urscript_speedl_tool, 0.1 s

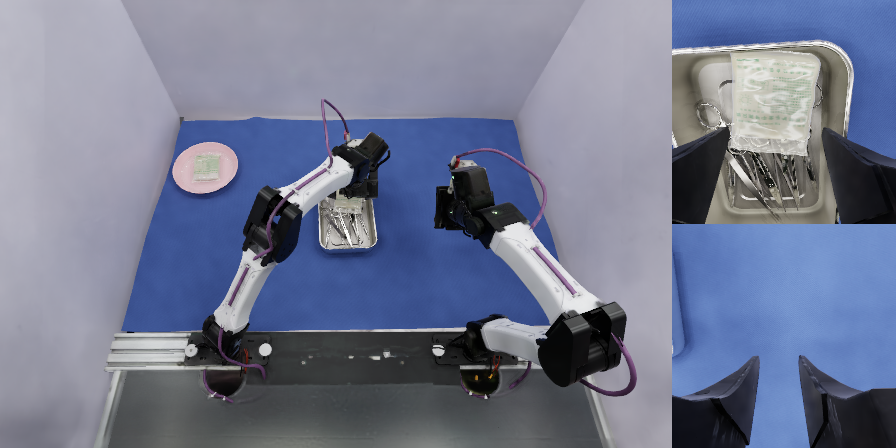R 287 800 471, -2 75 66, 100 1 2, 38. L 57 893 600, -1 88 47, 100 1 0, 85. Camera 952, 1 87 49, 100 -2 0

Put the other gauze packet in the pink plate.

speedl(in_tool([0.000, 0.000, 0.000, 0.00, 0.00, 0.00]), a=5) # right
rq_move(143) # right
speedl(in_tool([-0.010, 0.001, 0.021, 0.00, 0.00, 0.00]), a=5) # left
rq_move(0) # left
